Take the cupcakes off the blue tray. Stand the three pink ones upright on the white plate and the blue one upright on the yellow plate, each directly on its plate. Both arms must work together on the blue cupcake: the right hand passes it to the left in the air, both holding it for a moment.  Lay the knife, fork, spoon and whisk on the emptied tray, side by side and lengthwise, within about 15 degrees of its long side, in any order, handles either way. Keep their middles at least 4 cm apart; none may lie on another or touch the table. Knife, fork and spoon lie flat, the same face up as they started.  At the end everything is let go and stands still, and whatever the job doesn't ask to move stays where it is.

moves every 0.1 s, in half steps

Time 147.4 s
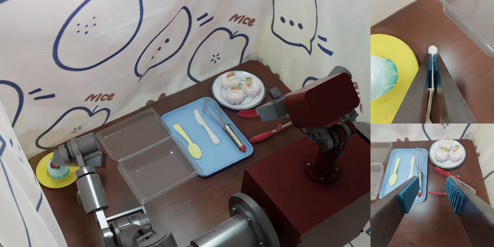C550 R560772497467577555586501551042e606770473 L419813472500586551600502497002e454764382

L506502499
L506502499
L507502497
L505502496
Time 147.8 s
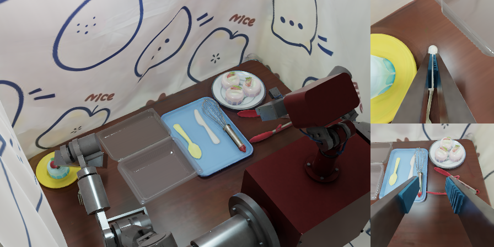C550 R560772497467577555586501551042e606770473 L420813472500586551600502497002e454765382

L504502498
hold
hold
hold
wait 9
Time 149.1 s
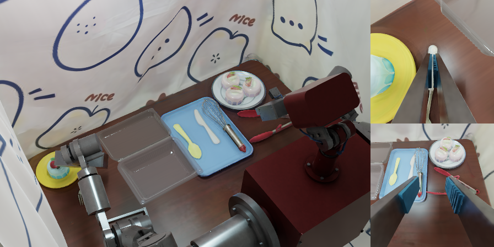C550 R560772497467577555586501551042e606770473 L420813472500586551600502497002e454765382

L500484496
L499470490500502500500
L499466471500504500528
L497464456500504500528
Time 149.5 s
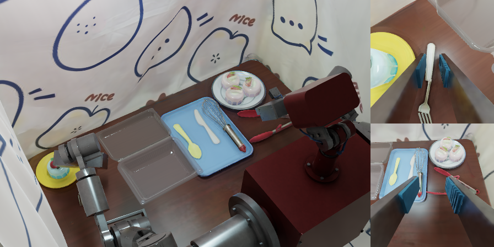C550 R560772497467577555586501551042e606770473 L421808467502587550600501495025e454766380

L497474460500502500508
L498482470
L498490485
L498498496
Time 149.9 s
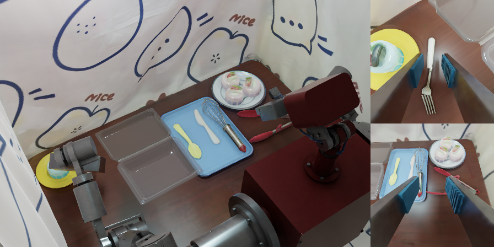C550 R560772497467577555586501551042e606770473 L421804462502586550600501494030e453767378

hold
hold
L498510503500504500495
L496522507500508500495
L494526506500508500500
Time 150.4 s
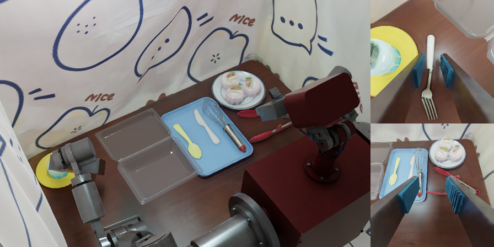C550 R560772497467577555586501551042e606770473 L421808462504587549600500491025e452767377

L494526506500508500500
L497514505
L498514506
L498522506
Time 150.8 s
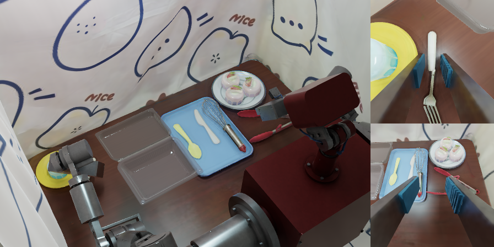C550 R560772497467577555586501551042e606770473 L420812463506587549599500488025e451767377

L500526507
L501518506
L501510503
L499506502
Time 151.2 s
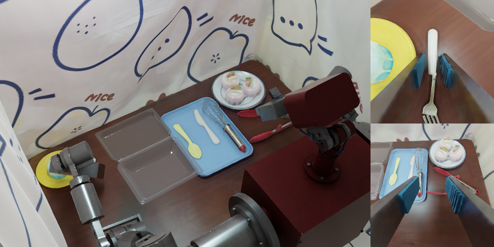C550 R560772497467577555586501551042e606770473 L420815464506587550599500488025e452767377

L500504500500500500495
L500500500500500500495
L500500500500502500490
L497500501500500500490
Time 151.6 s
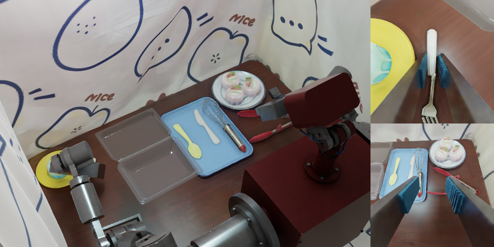C550 R560772497467577555586501551042e606770473 L420815465506586550599500488015e452767377

L497500501500500500492
L500500500500500500495
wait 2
L500500500500500500505
L500494500
L500488500
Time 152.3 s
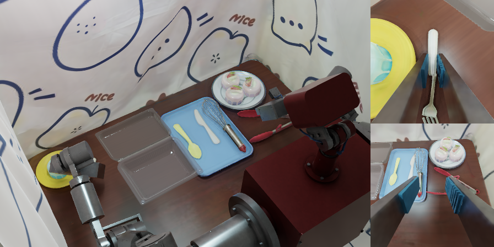C550 R560772497467577555586501551042e606770473 L420815465506586550599500488013e452767377

L505466503
L511448505
L533430516
L554420527
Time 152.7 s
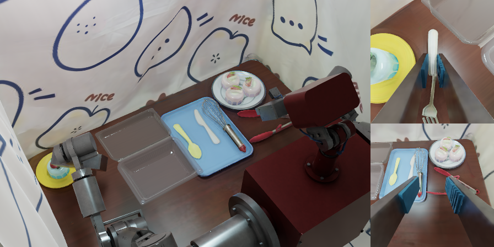C550 R560772497467577555586501551042e606770473 L424804466506587549599500488013e452764381

L562418532
L561420531
L549438524
L534454517
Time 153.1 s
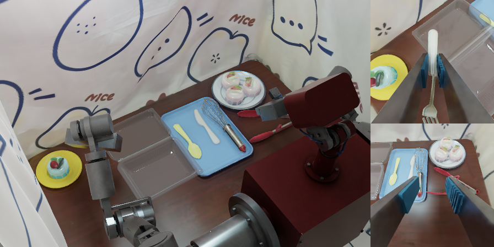C550 R560772497467577555586501551042e606770473 L436789472506587549599500488013e456760388

L516478508
L505492503
hold
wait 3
L507502504e502500501
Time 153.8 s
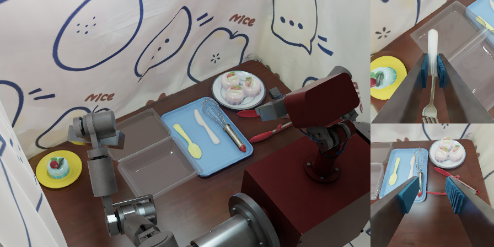C550 R560772497467577555586501551042e606770473 L437788472506587549599500488013e456759390

L525504516498496496500e507498507
L550504529496490495500e515494517
L571504540496488495500e522492521
L584506546496486495500e526488526
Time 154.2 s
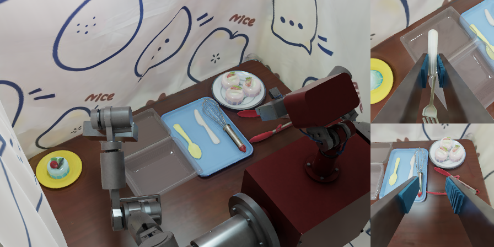C550 R560772497467577555586501551042e606770473 L449789479506588547600496496013e460758393

L587504546495484497500e530486528
L585500542497486498500e530484528
L576498536499488497500e526486523
L561500527499490497500e520488517
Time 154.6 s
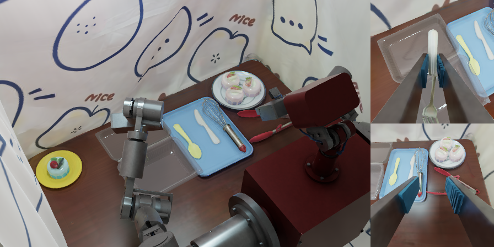C550 R560772497467577555586501551042e606770473 L465789487503589546599493507013e465755398

L537500516500494500500e512492510
L515500507e505498503
hold
hold
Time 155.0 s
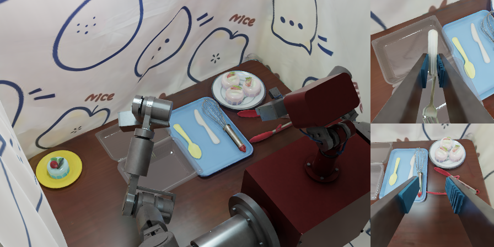C550 R560772497467577555586501551042e606770473 L468789489502589546599493509013e466754399

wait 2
L503502502e502500501
L517508511501494498500e507500504
L536514522502488494500e513500506
L553522529503484492500e518500509
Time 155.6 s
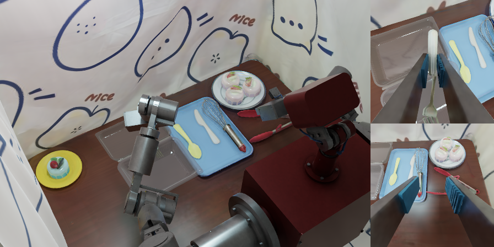C550 R560772497467577555586501551042e606770473 L473791492501588547598490516013e468754400

L564526533505480492500e522500509
L574528537506480490500e527500510
L579530536507480488500e530500512
L582528535509480486500e531498510
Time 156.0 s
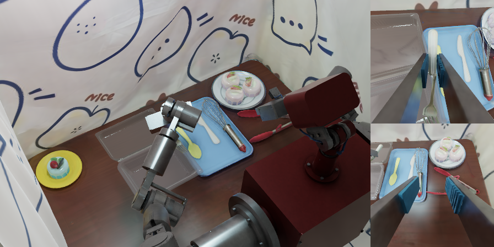C550 R560772497467577555586501551042e606770473 L487796499500586551594482529013e473754402

L580526531509482486500e530498509
L574522525507486488500e527496510
L564518519506488490500e523496508
L548512514505490492500e519496507
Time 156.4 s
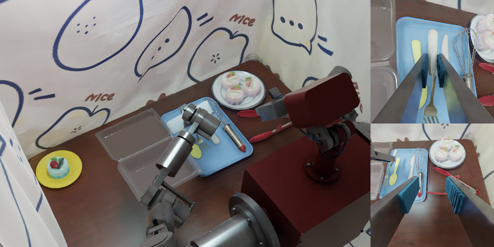C550 R560772497467577555586501551042e606770473 L503801505502583556587471540013e479753404

L528508508503496495500e512498503
L510504504e506498502
hold
hold
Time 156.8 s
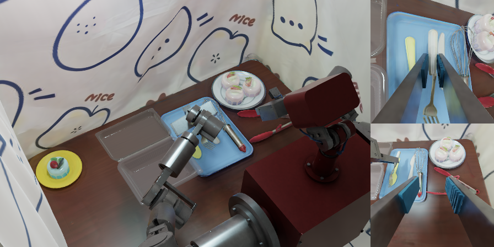C550 R560772497467577555586501551042e606770473 L505802506503582557586469541013e480754404

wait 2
L503510499
L506522499497500501500
L506528499
L507528500496500500500
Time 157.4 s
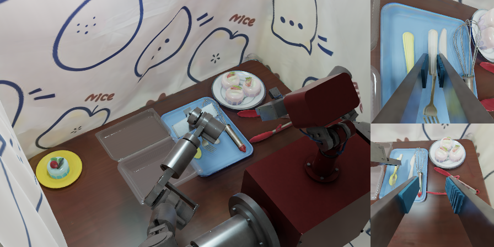C550 R560772497467577555586501551042e606770473 L506806505502583556586470541013e481754404

L504518500
L504516500
L504524500498502499500
L507528500
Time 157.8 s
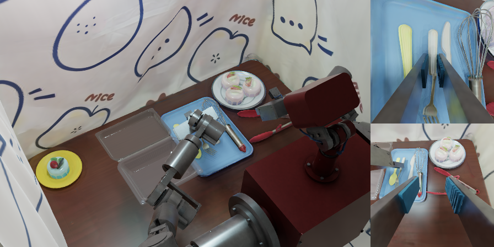C550 R560772497467577555586501551042e606770473 L507811506503584554586470541013e483754404

L506518499
L501506498497500501515
L500500500499500502515
L500500500500500500506
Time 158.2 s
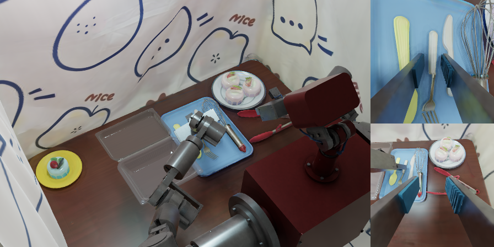C550 R560772497467577555586501551042e606770473 L508813505503585553586471541027e484754404

hold
hold
hold
L499478497
L499456494
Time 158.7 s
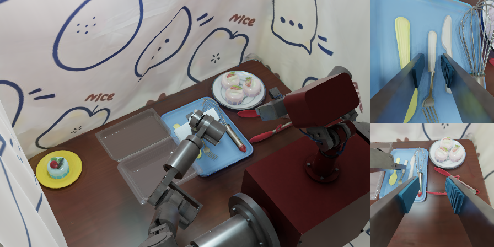C550 R560772497467577555586501551042e606770473 L508810504503585553586471541027e482754404

L492436476
L486428455
L480428445
L481428441
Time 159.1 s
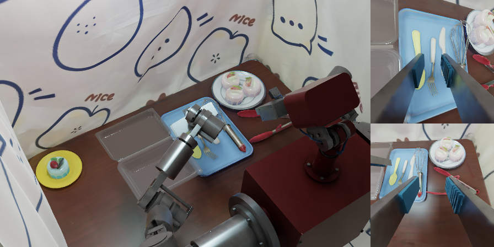C550 R560772497467577555586501551042e606770473 L505795495503584553586470541027e476755402

L481430441
L481430441
L482430442
L481432443
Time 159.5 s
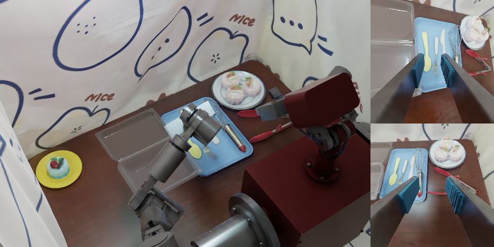C550 R560772497467577555586501551042e606770473 L502780483503585553586471541027e471754401

L486448458
L490464470e477482502
L495482485e483486501
L497494498
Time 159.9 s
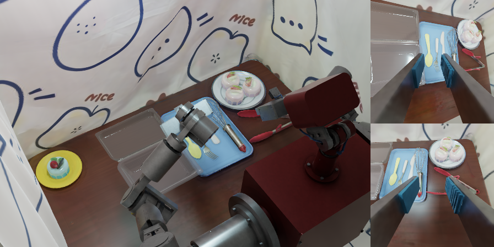C550 R560772497467577555586501551042e606770473 L500772478503584554586470541027e467751402

hold
hold
hold
hold
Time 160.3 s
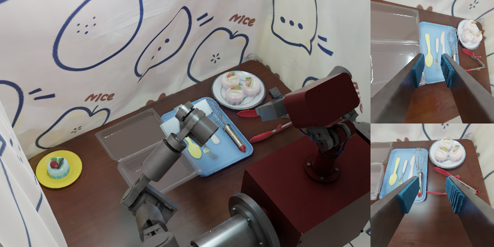C550 R560772497467577555586501551042e606770473 L500772478503584554586470541027e467751402

hold
hold
hold
hold
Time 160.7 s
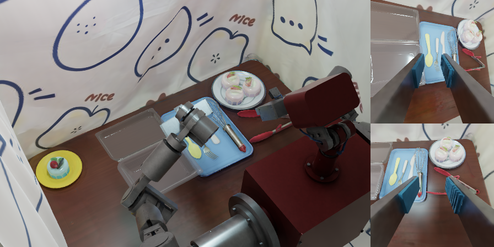C550 R560772497467577555586501551042e606770473 L500772478503584554586470541027e467751402

hold
hold
hold
hold
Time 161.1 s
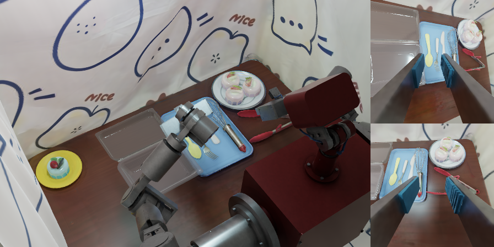C550 R560772497467577555586501551042e606770473 L500772478503584554586470541027e467751402

done
